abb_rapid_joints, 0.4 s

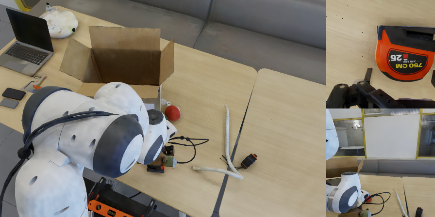R joints 0 22 -3 -150 -3 171 -19, 416 -26 39, -2 -3 -100, -32 95 -3, 84. Camera 85 -210 1043, 48 23 -85, 42 -91 0
MoveAbsJ [0.2,22.1,-3.3,-149.8,-2.5,171.5,-19.1], vmax, fine, tool0;
g_MoveTo 84.2;

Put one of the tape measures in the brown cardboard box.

MoveAbsJ [-0.6,23.5,-3.0,-150.6,-2.4,173.7,-19.6], vmax, fine, tool0;
